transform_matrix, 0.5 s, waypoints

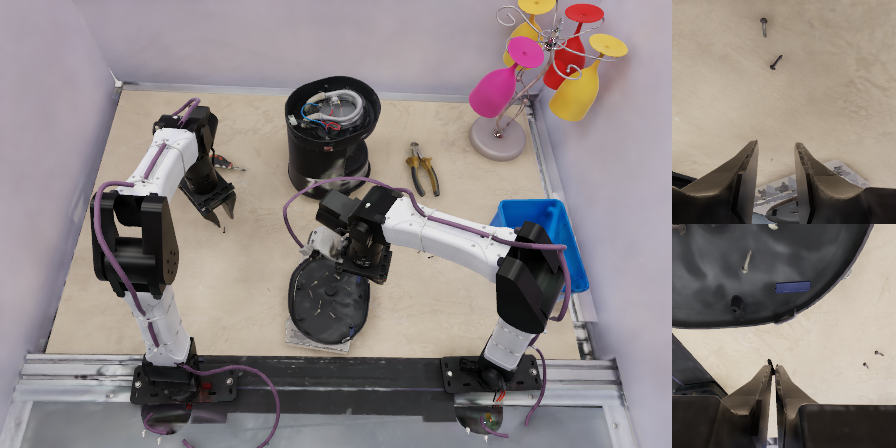R 179 -77 94, -3 0 -100, 96 -28 -3, 5. L 329 246 87, -1 -1 -100, 63 -77 0, 25. Camera -146 61 956, 46 -6 -88, -4 -100 5
right matrix: 0.281 0.959 -0.032 0.179 0.960 -0.281 -0.002 -0.077 -0.011 -0.030 -0.999 0.094; gripper: 0.005
left matrix: 0.773 0.635 -0.009 0.329 0.635 -0.773 -0.008 0.246 -0.012 0.000 -1.000 0.087; gripper: 0.025

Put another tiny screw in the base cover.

right matrix: 0.651 0.759 0.000 0.159 0.759 -0.651 -0.005 -0.010 -0.004 0.004 -1.000 0.064; gripper: 0.000
left matrix: 0.778 0.629 -0.004 0.363 0.629 -0.778 -0.006 0.285 -0.007 0.002 -1.000 0.018
